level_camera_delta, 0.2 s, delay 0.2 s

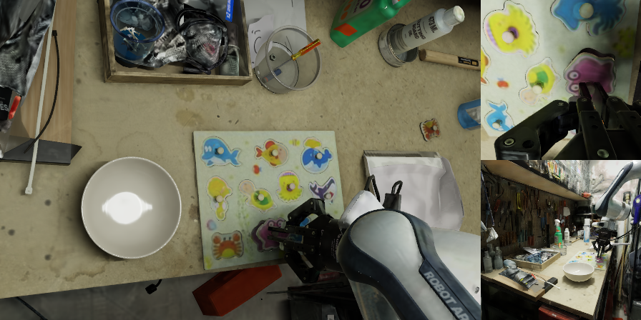R 435 674 10, -25 96 14, -5 14 -99, 11. Camera 715, 47 87 16, 88 -48 0

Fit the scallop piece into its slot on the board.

R499501499499500501489
